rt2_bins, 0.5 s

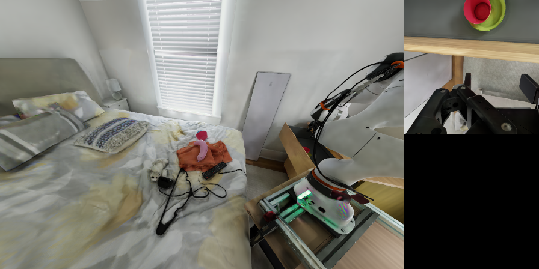R 332 -582 142, 22 -16 -96, -75 60 -27, 70. Camera -56 649 693, 75 -36 -56, -41 -91 3

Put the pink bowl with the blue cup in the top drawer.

0 151 171 128 127 127 137 53
